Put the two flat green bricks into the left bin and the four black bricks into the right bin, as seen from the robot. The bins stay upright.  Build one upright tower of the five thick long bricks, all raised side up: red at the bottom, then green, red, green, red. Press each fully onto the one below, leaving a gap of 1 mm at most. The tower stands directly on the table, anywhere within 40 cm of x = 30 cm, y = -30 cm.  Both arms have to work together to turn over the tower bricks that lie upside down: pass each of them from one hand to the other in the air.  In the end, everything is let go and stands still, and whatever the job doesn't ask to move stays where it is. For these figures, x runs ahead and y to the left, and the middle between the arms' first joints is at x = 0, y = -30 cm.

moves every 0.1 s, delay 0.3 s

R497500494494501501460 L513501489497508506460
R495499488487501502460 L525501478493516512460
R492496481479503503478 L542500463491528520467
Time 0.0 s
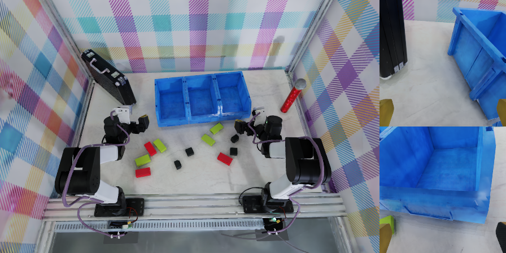C561 R563726383462541583592517534094 L435719385526536590596482479094

R489490478475504503500 L557497454490539525487
R487491473468505502500 L563498450490546528494
R487499465461507500500 L564502449489549529500
R487505455454509496500 L564506450490552528500
R487506446450510492500 L563507453491554526500
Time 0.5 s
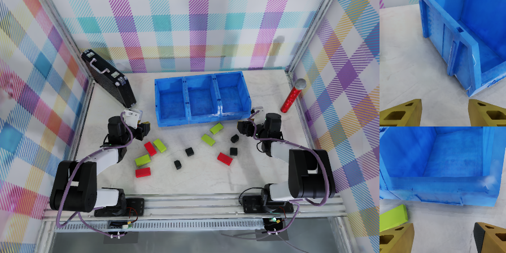C561 R559723378461556573592526529054 L449720374542552574588499452042

R488505438448511486500 L564506463493555523500
R490505433447512480500 L565509469494556521500
R495517432450511475500 L567508478496557517500
R500523433454511471500 L567505485497558514500
R509530446466509475500 L564502492497555509500
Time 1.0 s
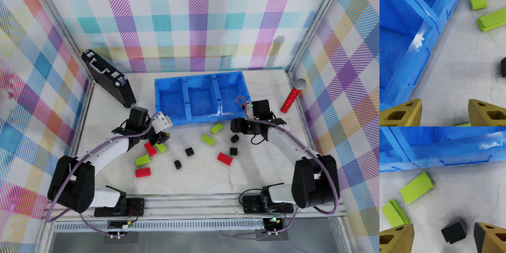C561 R550720367469585543595529511054 L474720363557572539544514411042

R512531461477508480500 L560501494497553505500
R514526477488506487500 L551501491495548502500
R513524485493504491500 L545502488494544500500
R509516488495502494500 L537508484491538500500
R506509493497501496500 L531513481488534501500
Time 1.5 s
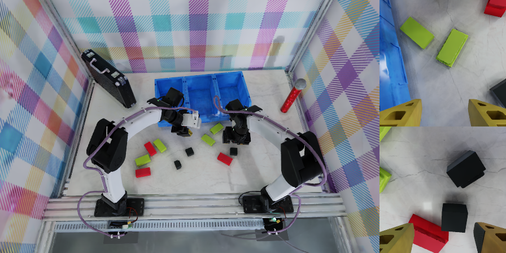C561 R546731352495600503600505496054 L505722369558582498472518406042

R504504496499501497500 L517526476484524505500
R504503495498501497500 L505536474482516508500
R505503494498501496500 L495535471482510509500
R505502493498501496500 L495528475484506508500
R505502493498501496500 L497514479487504505500
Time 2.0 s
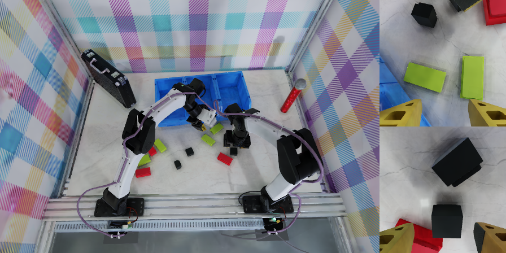C561 R547734350497600501600503494054 L519728373553582478442516420042

R505502493497500496500 L499503482490503503500
R505502493497500496500 L498501483492502502500
R505502493497500497500 L498501483492502502500
R505502493497500496500 L498501483492502502500
R505502493497500496500 L498501483492502502500
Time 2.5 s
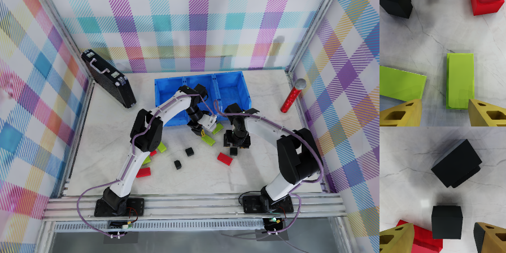C561 R547734350497600501600503493054 L518737370546583469438506422042

R505502493497500496500 L498501483492502502500
R505502493497500497500 L498501483492502502500
R505502493497500496500 L498501483492502502500
R504502493497500497500 L498501485492502502500
R504502493497500497500 L499501488494502501500
R504502493497500497500 L499501493496501501500
R504502493497500497500 L499500496497500500500
R504502493497500497500 L500500496
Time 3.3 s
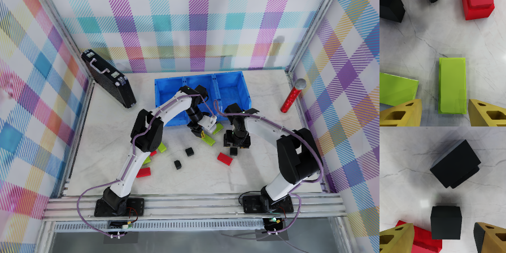C561 R548735350498600501600502493054 L518737367545582464436501423042

R504502493497500497500 L500500497
R504502493497500497500 L500500497
R504502493497500497500 L499500497
R504501493497500498500 L499500497
R503500494 L500500497
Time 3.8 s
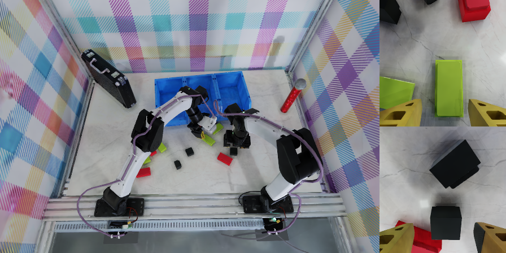C561 R548735350499600501600502494054 L518737366545582464436501423042

R503500494 L499500497
R503500495 L499500497
R502500495 L499500497
R502500495 L499500497
R502500495 L499500497
R502500495 L499500497
R502500495 L499501498
R502500496
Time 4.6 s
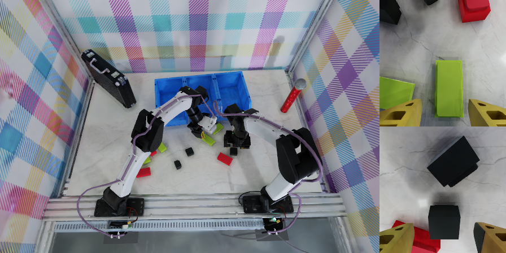C561 R548735350499600500600501494054 L518737366545581463436500423042

R502500497
R501500498
hold
hold
hold
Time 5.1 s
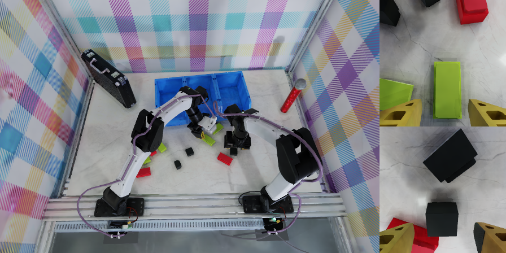C561 R548735349500600499600500494054 L518737366545581463436500423042

R499510498501500500493
R498520497501501500493
R496525497
R493524504503501501500
R492514511505501502500
R493506513506501503500
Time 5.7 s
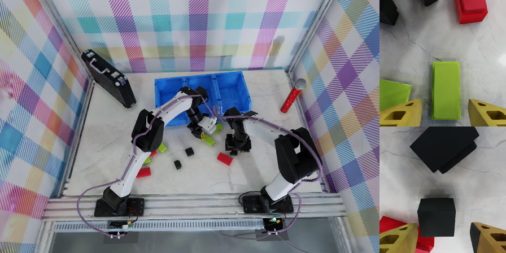C561 R549740344503600494600497493048 L518737366545581462436499423042

R494501513506501503460
R495501510505501502460
R496500509504501502470
R496500509504500502470
R496500509504500502470
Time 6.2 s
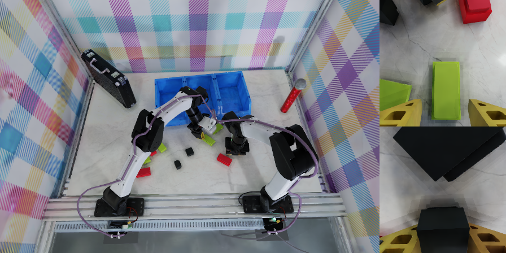C561 R548743345502600495600497493031 L518737366545581462436499423042

R497485508508500504490
R497470508511500506490
R497448507516500508490
R498430505519500510490
R500423502520500510490
R500420502520500509490
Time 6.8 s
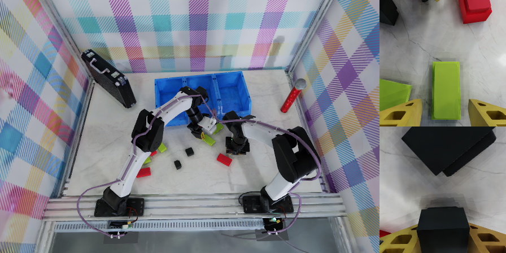C561 R548738346499600502600501492031 L518737366545581462436499423042

R500427520521499507490
R500435537522498505490
R501456557522497502490
R502472571522495499490
R501484582522494497490
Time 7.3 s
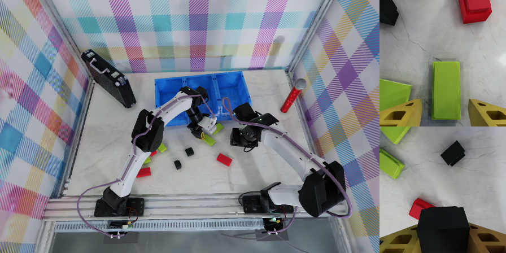C561 R548712348488596525599513495031 L518737366545581462436499423042

R498484592526493497490
R496478598530493498490
R496473602532493498490
R497471603532493498490
R498470603532493497490
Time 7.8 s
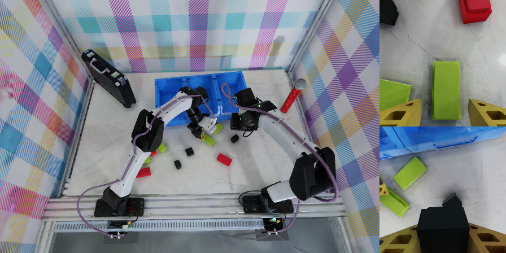C561 R549712367492593535600509499031 L518737366545581462436499423042

R499471602532494497490
R499471602532494497490
R498484596529495498490
R498495591527495498490
R498511578523497499490
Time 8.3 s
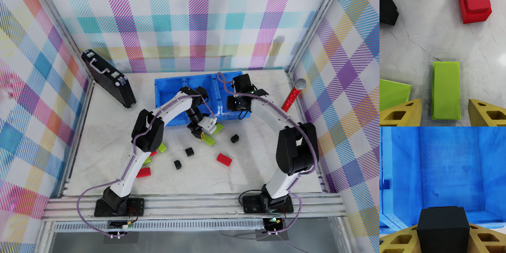C561 R548714397493585553600504508031 L518737366545581462436499423042

R498519570520498500490
R498516561519498501490
R498510559518499502490
R499501555519499502490
R498498553518499503490
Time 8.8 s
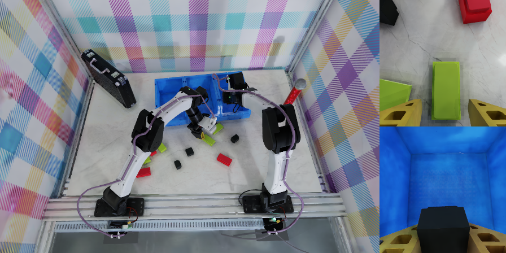C561 R546733419493580560599499512031 L518737366545581462436499423042

R499494547517499502490
R500492543516499502490
R501489534513499502490
R503489527511499501490
R504489522509499501490
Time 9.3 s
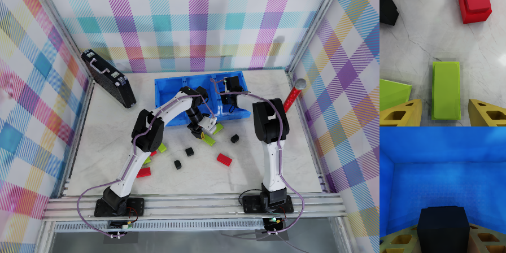C561 R545742428493576564599499512031 L518737366545581462436499423042

R504489520509499501490
R504489520509499501490
R504489520509499501490
R504489519509499501490
R504489519509499501490
R504490519509499501490
R504489519509499501490
R504489519509499501490
R504489519509499501490
R504489519509499501490
R504490519509499501490
R504489519509499501490
R504489519508499501490
R504489519508499501490
R504489519508499501490
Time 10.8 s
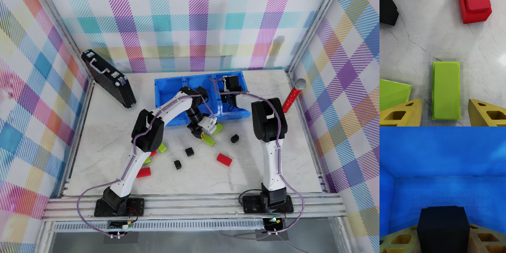C561 R545742431492574567599500512031 L518737366545581462436499423042

R504489519508499501490
R504490519508499501490
R503490516508499501490
R501490512507499501490
R498490510506499501490
R497490509506499501490
R497490509506499501490
R497490509506499501515 L509500493
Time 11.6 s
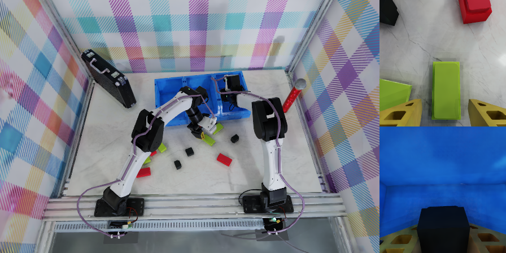C561 R546742433493572569599499512031 L518737366545581462436499423042

R497490509505499501515 L518501486
R498490509505499501513 L520511485
R497491508505499501500 L520521485
R498490508505499501500 L514528490
R498491508505499501500 L509529496
R498491508505499501500 L507521501
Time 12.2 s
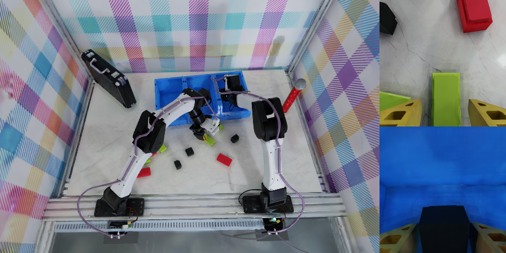C561 R546742434493572569599499512045 L522739362544581461435498424042

R498491507504499501500 L506515500
R498491507504499502500 L504512499501500500460
R498491507504499502500 L503512497500501500460
R498491507504499502500 L502512497500501501471
R498491507504499502500 L502512497500501501471
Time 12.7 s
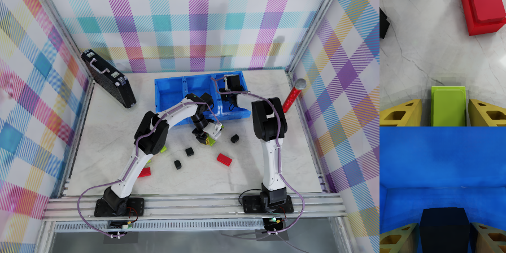C561 R546742434492571570599498512045 L523743362545581462436500423030

R498491507504500501500 L502512497500501501471
R499479500504500501500 L502512497
R500467492503500501500 L502512497
R500447482503499501500 L502512497
R501428472 L502512497
R501413466503499501500 L500497493502500498490
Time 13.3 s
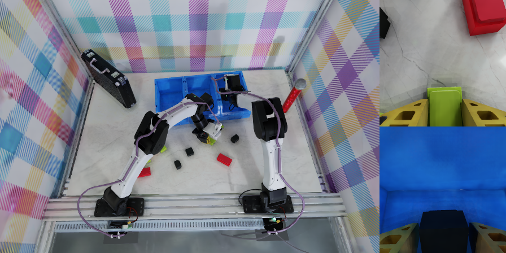C561 R546741434492571570599499512045 L523743362545581462436500423030

R501411463 L498482489504500495490
R499430449498498501500 L494461483507501492490
R497451435493497501500 L493439480510500490490
R493477422488494501500 L490419486513496488490
R486490416487492502500 L488403494516492485490
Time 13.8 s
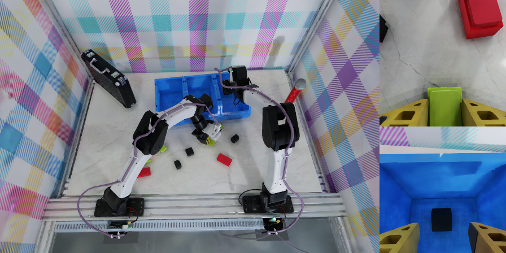C561 R548716428491566575599499512045 L523743359547580462436501423030

R482497413487490504517 L472415510515477492490
R480498413487490505517 L455437522511464500490
R476496416487490505509 L442464533507452507490
R472496418487491505500 L436479544505445511490
R465498421484491503500 L439483550505442509490
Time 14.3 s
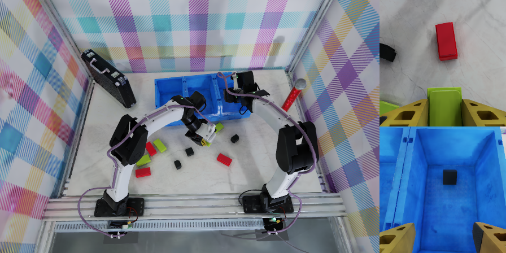C561 R547707403487573567598501519056 L516721351555579472443511419030

R462502421481492501500 L443481552506441507490
R457504427479494499500 L448478555508440504490
R456503431478495497500 L452477559510439502490
R452496441479497496500 L458476563511438499490
R451497450479499493500 L462475566512438497490
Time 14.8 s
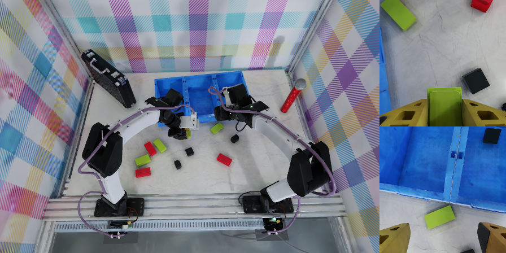C561 R533706377476581553594507532061 L493720361547588503499503400030

R453505453477500490500 L467473572514437493490
R456508452476501488500 L472474576515437491490
R466522455476501484500 L478475583517437488490
R474535457475502481500 L482474587520438486490
R493553465476503479500 L482472588522438483490
